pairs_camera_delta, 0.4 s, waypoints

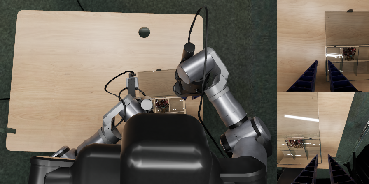R 193 22 1318, 1 31 95, 100 -8 2, 26. L -6 47 1313, 3 -12 99, 100 -9 -4, 27. Camera 1403, 0 -16 -99

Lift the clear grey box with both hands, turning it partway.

R: position x=-6 y=+3 z=+3 rotation rx=-1.5 ry=+0.2 rz=-0.1 | L: position x=+11 y=+6 z=+3 rotation rx=-0.5 ry=-0.5 rz=+0.1 grip=-1
